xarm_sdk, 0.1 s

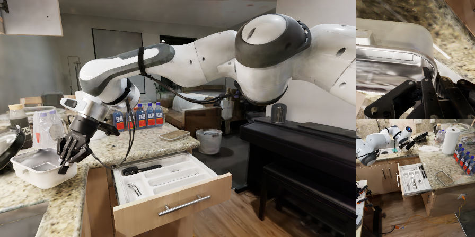R 604 546 88, -21 52 -83, -79 -59 -17, 5. Camera 30 451 344, 87 -44 -22, -46 -89 -2
arm.set_servo_cartesian([603.5, 545.9, 88.1, -168.4, 32.2, -46.7])
arm.set_gripper_position(50)

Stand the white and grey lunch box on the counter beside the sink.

arm.set_servo_cartesian([624.4, 535.4, 81.2, -169.4, 31.6, -48.7])
arm.set_gripper_position(5)
